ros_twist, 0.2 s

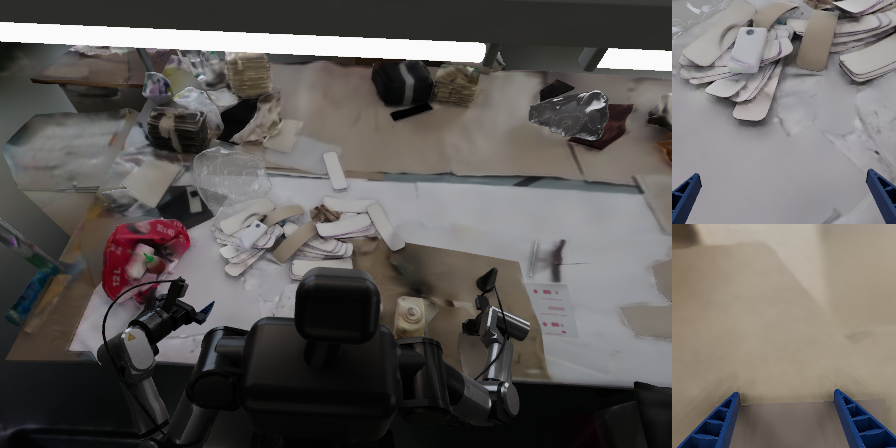R 278 -531 14, 23 0 -97, 2 -100 1, 60. L 248 416 259, 77 -30 -57, -37 -93 -1, 101. Camera -192 -34 1362, 56 2 -83, 6 -100 1

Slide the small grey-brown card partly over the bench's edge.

right_twist: {linear: {x: -0.046, y: -0.002, z: 0.001}, angular: {x: 0.00, y: 0.00, z: 0.00}}
right_gripper: {position: 0.060}
left_twist: {linear: {x: 0.000, y: 0.000, z: 0.000}, angular: {x: 0.00, y: 0.00, z: 0.00}}
left_gripper: {position: 0.101}
